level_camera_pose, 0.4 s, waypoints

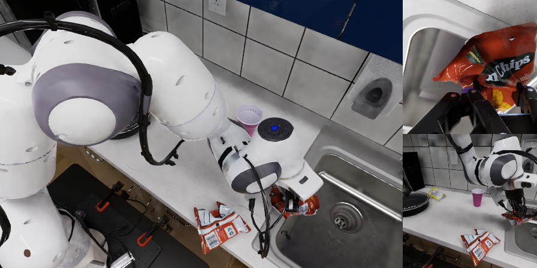R 269 790 322, 35 93 -7, 19 0 98, 40. Camera 887, 0 82 57, 100 0 0
R567698330535593493519500598040

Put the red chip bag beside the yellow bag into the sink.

R608718311537593491525500597000
